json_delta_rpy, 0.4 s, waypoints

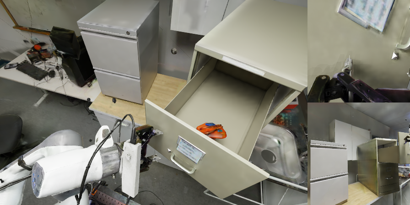R 319 -271 596, 71 -53 -45, -62 -17 -77, 82. Camera 96 -345 1110, 58 25 -77, 40 -92 0

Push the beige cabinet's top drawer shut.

{"arm": {"position": {"x": 81.8, "y": -16.2, "z": 6.1}, "rotation": {"roll": -0.6, "pitch": -4.6, "yaw": 2.3}, "grip": 0.99}}
